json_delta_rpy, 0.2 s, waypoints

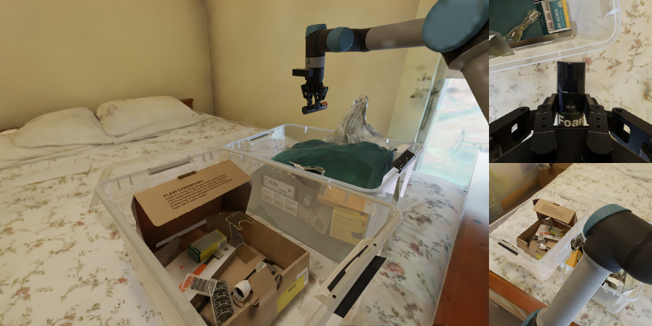R 755 -149 250, -2 -9 -100, 98 -21 0, 32. Camera 190 766 453, 68 -61 -41, -67 -74 -2

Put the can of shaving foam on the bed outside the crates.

{"arm": {"position": {"x": 1.1, "y": -56.9, "z": -120.3}, "rotation": {"roll": 0.1, "pitch": 0.1, "yaw": -0.2}, "grip": 0.00}}
